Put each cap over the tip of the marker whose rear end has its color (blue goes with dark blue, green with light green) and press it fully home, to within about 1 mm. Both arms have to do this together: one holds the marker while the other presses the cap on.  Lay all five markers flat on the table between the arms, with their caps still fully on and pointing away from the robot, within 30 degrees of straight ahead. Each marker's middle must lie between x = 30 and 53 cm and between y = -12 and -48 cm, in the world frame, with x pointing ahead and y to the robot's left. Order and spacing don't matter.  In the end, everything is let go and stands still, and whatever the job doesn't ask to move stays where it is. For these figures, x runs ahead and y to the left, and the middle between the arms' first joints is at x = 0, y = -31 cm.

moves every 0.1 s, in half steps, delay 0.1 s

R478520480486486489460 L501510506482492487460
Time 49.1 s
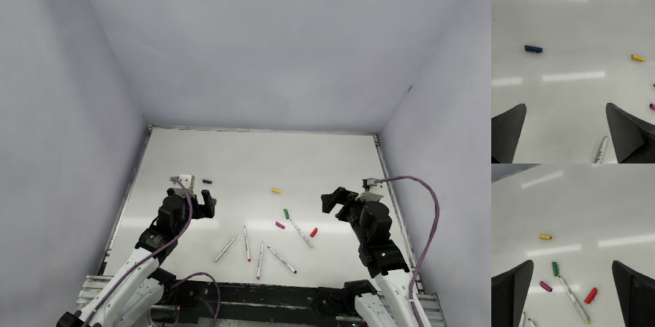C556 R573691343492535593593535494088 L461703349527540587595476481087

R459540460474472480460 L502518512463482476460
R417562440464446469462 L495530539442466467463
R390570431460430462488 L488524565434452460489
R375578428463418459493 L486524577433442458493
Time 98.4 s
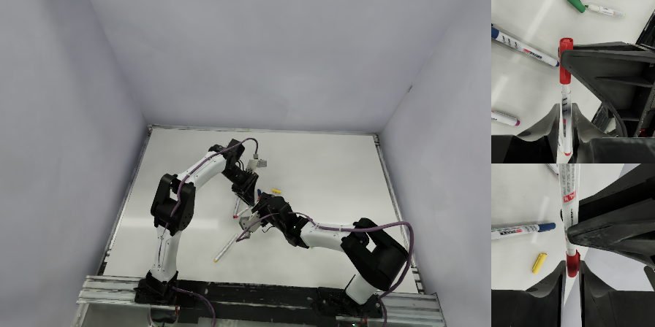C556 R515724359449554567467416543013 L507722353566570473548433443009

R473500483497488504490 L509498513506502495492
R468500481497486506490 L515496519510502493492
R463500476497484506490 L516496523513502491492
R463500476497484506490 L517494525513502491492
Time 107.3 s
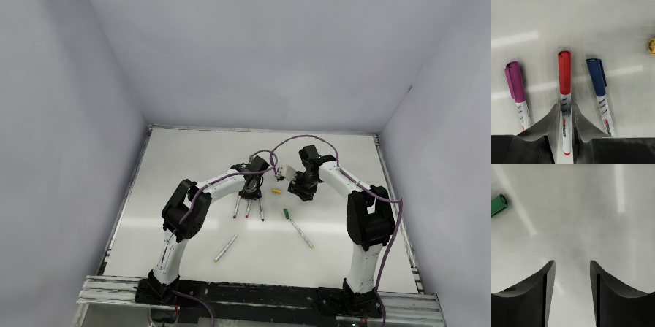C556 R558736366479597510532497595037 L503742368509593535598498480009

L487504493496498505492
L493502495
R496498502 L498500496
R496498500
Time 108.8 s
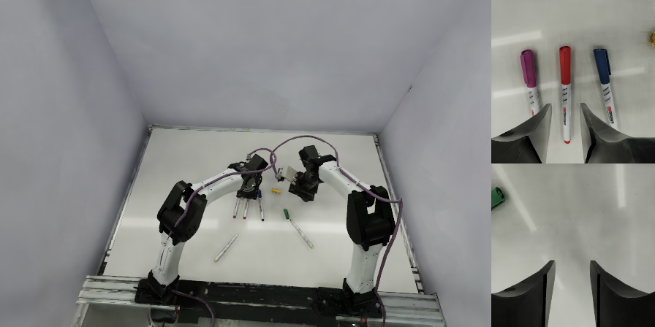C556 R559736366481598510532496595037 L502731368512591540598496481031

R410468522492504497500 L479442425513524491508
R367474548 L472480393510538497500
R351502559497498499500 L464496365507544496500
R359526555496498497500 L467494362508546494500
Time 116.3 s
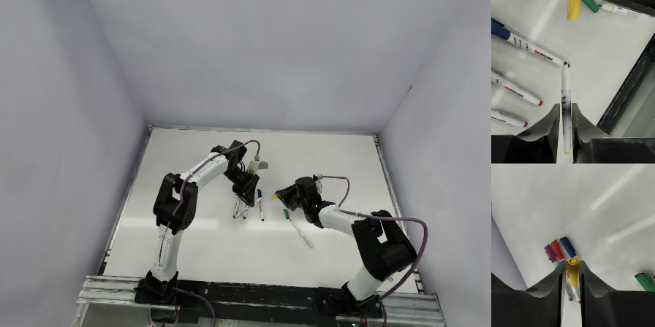C556 R531731366471563572541576449013 L506726353563573474550436442009

R467430519524512528490 L505478497497502490492
R480430531524508519490 L504482500501500493492
R488436529523506513490 L503486501
R488444524521504510490 L503490501
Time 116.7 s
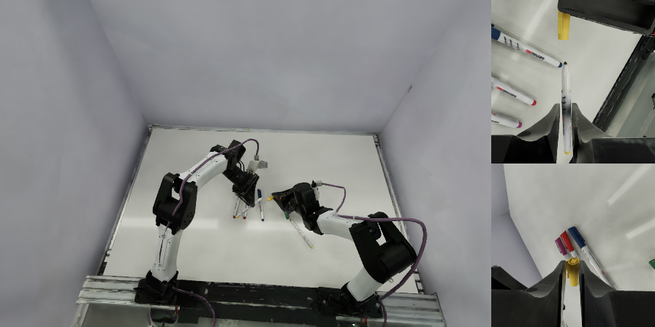C556 R529729366469559574532580450013 L507724353565570472548433443009

R490446523521504510490 L501492502
R490452521517504507490 L500492500
R491466514512502505490 L500492500
R495482507506500503490 L498494501
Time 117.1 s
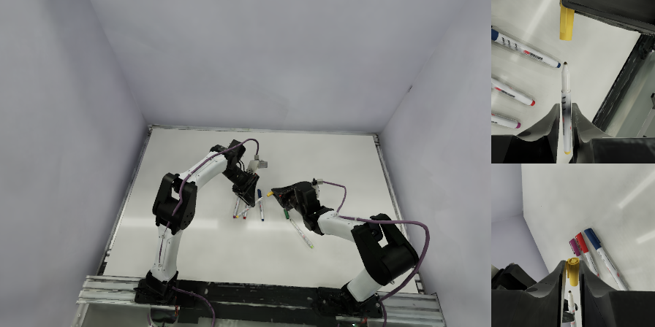C556 R528724368468553579529585455013 L507723353566570472547433443009

R496492505
R497498504 L499504498
L499506498
L499506498
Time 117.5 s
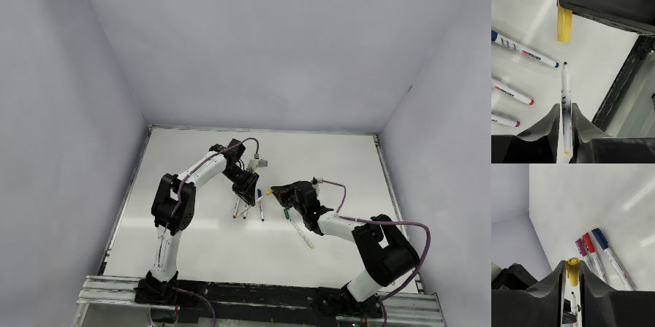C556 R528723369468551580528586456013 L507722353566570473547433442009

L499506498
L499506498
L499506498
R498500501 L497506499
R498498501 L498506501
L501504502
hold
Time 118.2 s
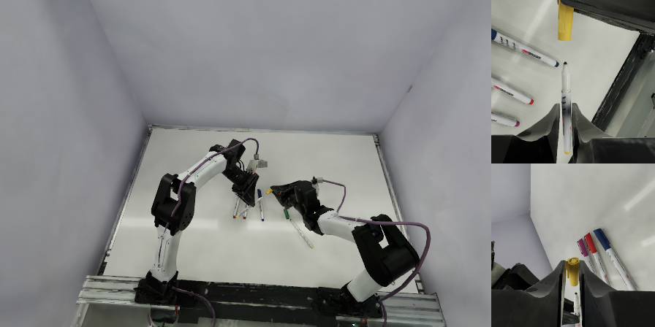C556 R527722369468550580528586457013 L507722353566570472547433442009

R501506497
R500506496
R500506496
R500506496
R501506497
R501504497
R501504497
hold
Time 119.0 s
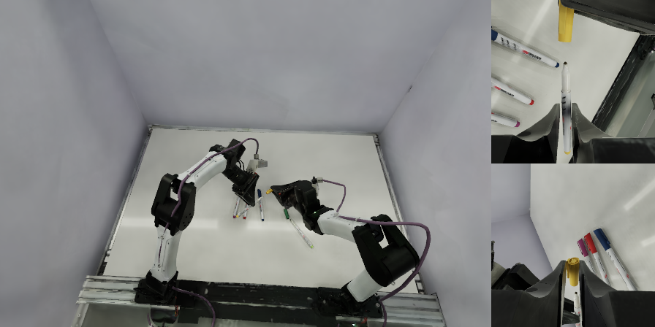C556 R527722369468551580528586456013 L507722353566570473547433442009

hold
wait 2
R490500494500498500490
R480500488500494500490
R470500482500492500490
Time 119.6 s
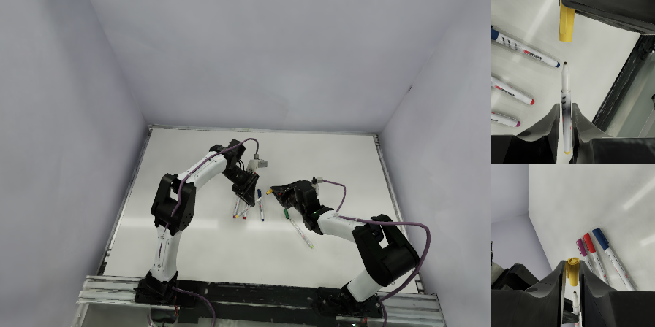C556 R527722369468551579528585456013 L507723353566570473547433442009

R464500478500490500490
R463500476500490500490
R466498477500490500490
R469498480500490500490
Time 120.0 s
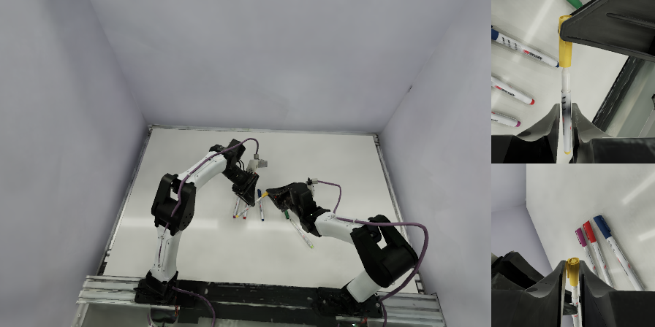C556 R521722365463552577531585458013 L507723353566570473547434442009

R473498483500492500490
R476498483500492500490
R478500484500492500490
R478498484500492500490 L503500505501502497492
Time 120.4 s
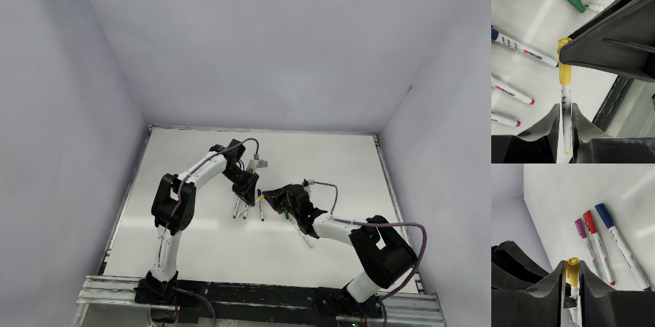C556 R518722363461552576532585459013 L507723353566570473547434442009

R477500482498490501490 L507498510504502495492
R474500480499488503490 L510498515506502495492
R471500474497486504490 L514496518510502493492
R471500474497486504490 L514496518510502493492
R472500476497486504490 L514496518510502493492
R472500476497486504490 L513496520510502493492
R472500476497486504490 L513496520510502493492
R472500476497486504490 L512496519510500493492
R472500476497486504490 L512496519510502493492
R473500478497486504490 L512496519508502494492
R476500479497488504490 L512496519508502494492
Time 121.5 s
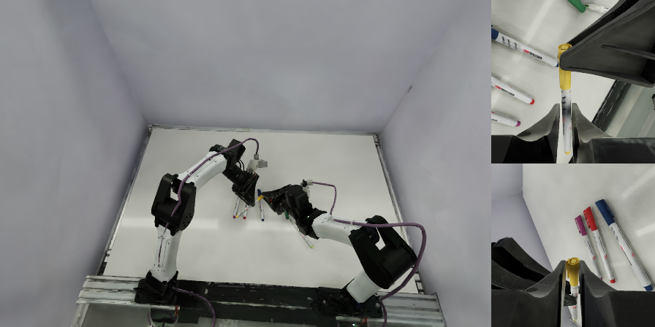C556 R517722362460552576532585459013 L507723353566570473547434442009

R480500483497490504490 L510496515508500494492
R480500483497490504490 L510496515508500494492
R480500483497490504490 L510496515508500494492
R480498483497490504490 L510496515508500494492
R480500483497490504490 L510496515508500494492
R480500483497490504490 L510496515508500494492
R480498483497490504490 L510496515508500494492
R482500482497490504490 L510496515508500494492
R480500483497490504490 L510496515508500494492
R480500483497490504490 L509496513508500494492
R488498490498494501526 L503498505503500496492
R496498497502498499526 L496500497498500501492
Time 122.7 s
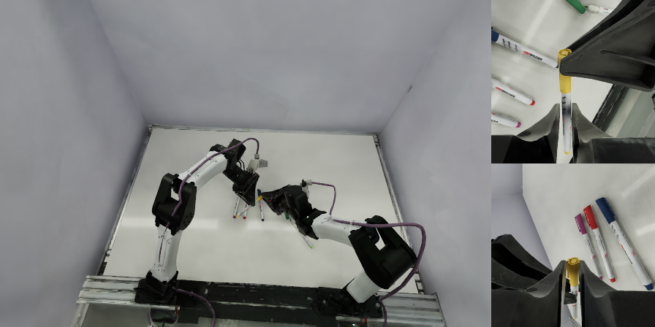C556 R517722362460552576533585459015 L507723353566570473547434442009

R501504493499500498523
R533508512498514492500 L486502478488500506492
R548512480497504481500 L488502477488500506492
R565514446497494468500 L488502477488500506492
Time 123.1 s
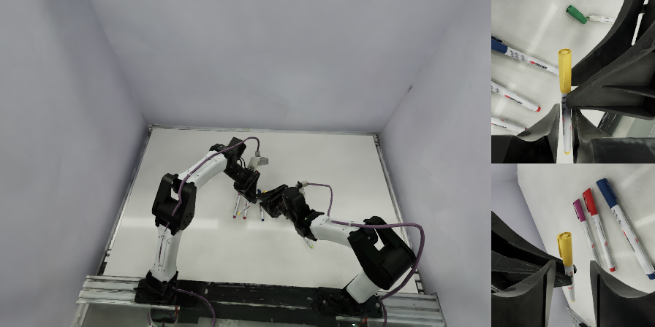C556 R514723358455553572535584459037 L509722356568570476545435439009

R588502430505476445500 L472516503499482521492
R603498429511462426500 L455528530510462537492
R619514452517452410500 L426534540519442553492
R627540463516446397500 L401532540523426562492
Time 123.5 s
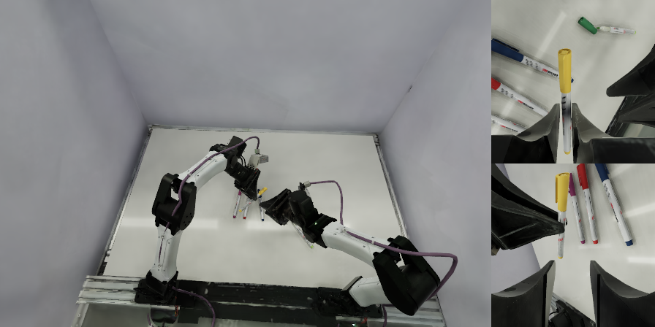C556 R519717345451559564559577475037 L508726362564576488555444438009

R628554478515440391500 L387518543530418563492
R625550485516432392500 L384510551538414564492
R621544489516424397500 L389518551536416560492
R621546494516420400500 L396534543530420559492
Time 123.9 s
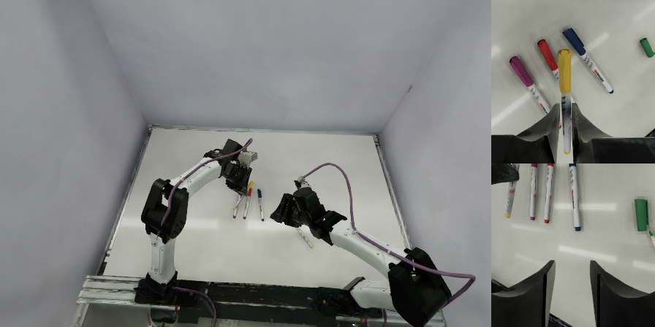C556 R530722339457574552589545509037 L496728371542588523585472455009

R614552499514422409500 L407552517518436552492
R608562505509426417500 L420562494510450545492
R598572503501446432500 L436564477498466535492
R589572501498462445500 L446564469491476530492
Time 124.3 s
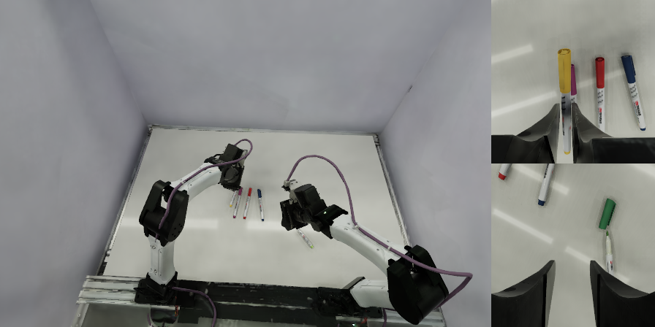C556 R538729336464584540587514548037 L489734375520590539596490473009

R573552507499482460500 L454558468486482525492
R564534510501496472500 L456558462482486523492
R559528510500506478500 L458552459482490523492
R556526509499512480500 L460544458483490520492
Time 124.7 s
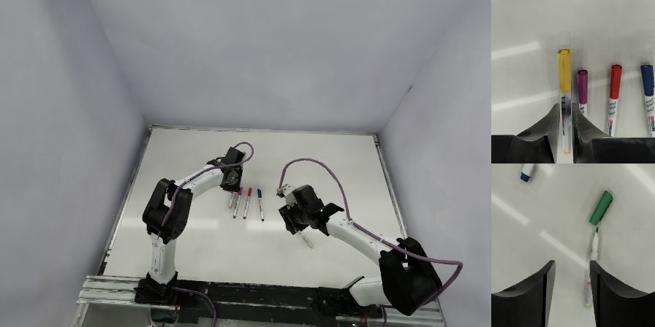C556 R540732336466587536580506560037 L487738376516591539597493477009

R556526509499514480500 L461536459485490519492
R556526509497514481500 L463532459487492518492
R550524506498514483500 L461530459487492518492
R539520502499510485500 L463530459487492518492
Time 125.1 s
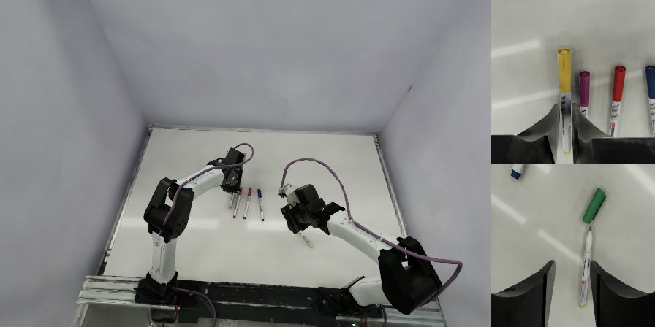C556 R544734337470588536582505557037 L487739376515591539597493477009

R523510501501506488500 L462530457485492519492
R511502503501504493500 L459530456485492519492
R505498504 L463528459486492516492
R500498504 L471520466487494514492
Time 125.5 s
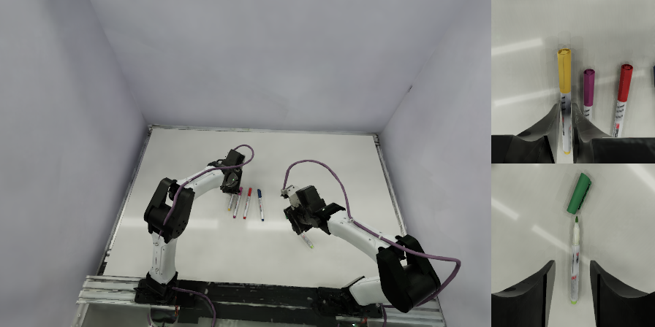C556 R548736336476590536583500555037 L485742374511592537598497479009

R497496504 L482508478491496509492
R496494505 L488502486494498505492
R496494505 L496500493
R496494505 L498500492
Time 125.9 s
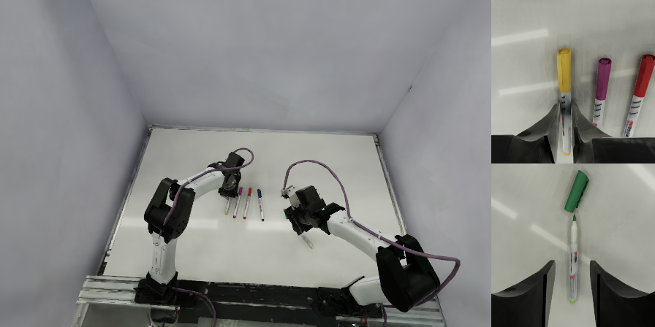C556 R548736336476590536583500555037 L483743372507594535598500481009

R496494505 L499500494
R496494505 L499500494
R496494505
R496496505
R497496504
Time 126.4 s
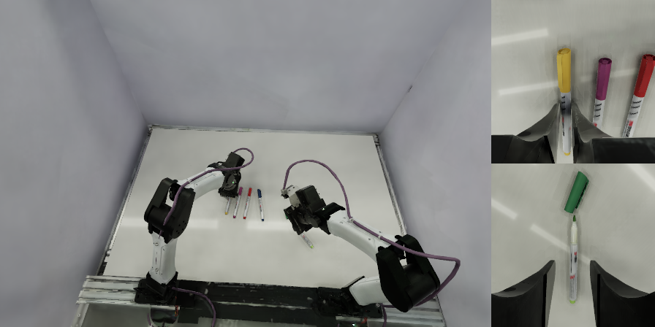C556 R548736337476590537583500555037 L483743372507594535598500481009

hold
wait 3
R504520495494502497500 L501498497500502500520
R511542490486504494500 L502498499500502500520
R511550486482504491500 L505470506506502495518
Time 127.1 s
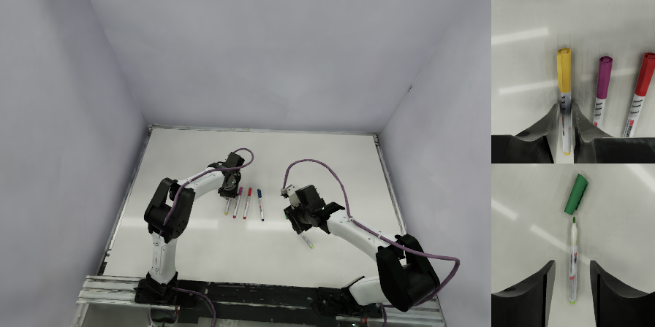C556 R548737336477591535583500555037 L482743371505594533598501482026

R511548486485504492500 L513442516515502490500
R506528490491502496500 L508406520524494485500
R503516494 L508370529536486482500
R500510496 L520366521539472484510
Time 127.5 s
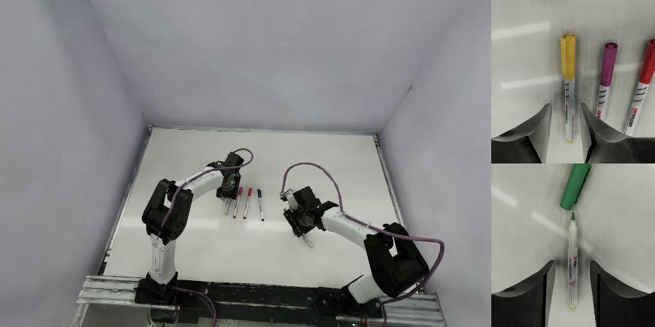C556 R549743335481594528584501554037 L481737369506594534598500483028

R501508497 L527382509538458491510
R501508497 L555410476538446496507
R501506497 L578422455541440497500
R501506497 L605428441548446489500
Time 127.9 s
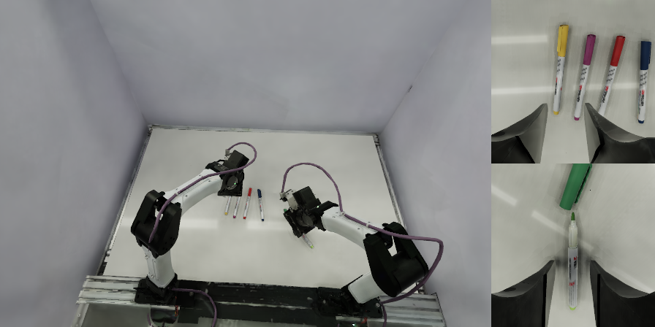C556 R549743335481594528584501554037 L486726364501590544600501496038

R501506497 L618426437553452481500
R501506497 L592448459549462481500
R503506496 L561472479539470484500
R502506495 L529476512531476486500
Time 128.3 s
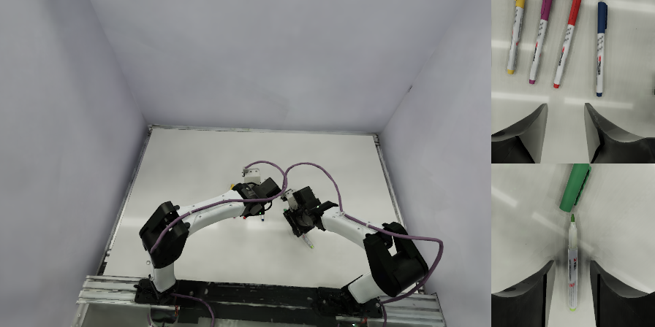C556 R549743335480594529584501554037 L505722346495582557600500509038

R503506492 L508480532526478489500
R503506492 L503482532520484492500
R502504495 L504484529517490493500
L505486527514492493500
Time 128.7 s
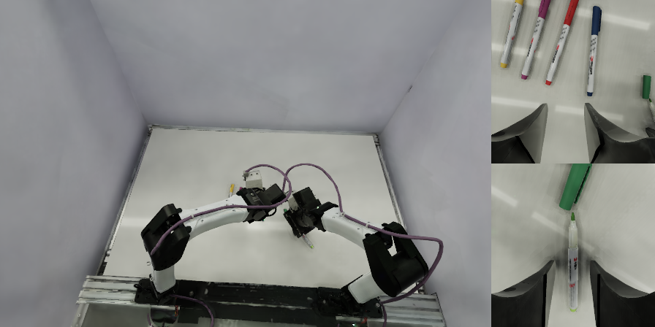C556 R549744334481594528584501554037 L505721346493580560599498515038

L505486527515494494500
L507488523514494493500
L508490520511496494500
L507492514506498495500
